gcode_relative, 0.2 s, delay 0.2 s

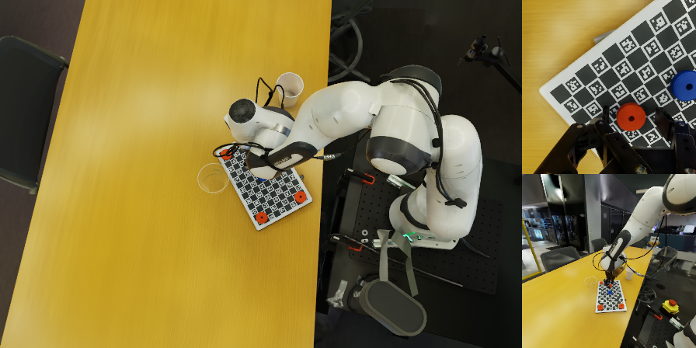R 528 -50 30, -8 -5 -100, -14 99 -4, 56. Camera 370 421 1404, 8 -29 -95, -96 -29 0

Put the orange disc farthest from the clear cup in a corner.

G91 G1 X0.0 Y0.0 Z0.0 A0.0 B0.0 C0.0 S55.6
